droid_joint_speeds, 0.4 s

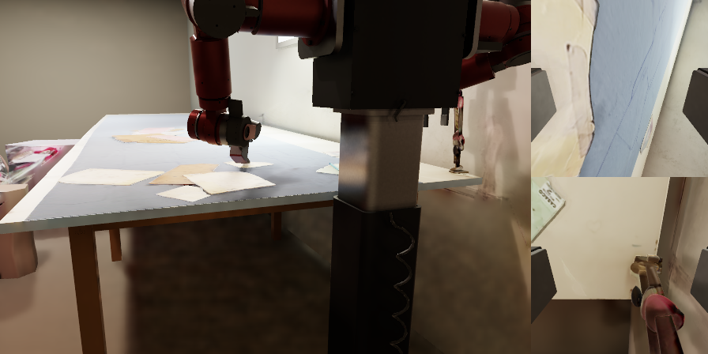R joints 155 -123 117 116 87 140 -76, 298 -434 169, -3 -3 -100, 3 -100 3, 78. L joints -109 -98 129 -66 10 25 -109, 636 151 54, 75 -45 -48, 41 -25 88, 78. Camera -811 572 273, 92 -32 -21, -32 -95 0

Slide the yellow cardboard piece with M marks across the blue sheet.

[0.00, 0.00, 0.00, 0.00, 0.00, 0.00, 0.00, 0.02, 0.00, -0.01, -0.01, 0.02, 0.00, -0.02, 0.00, 0.00]
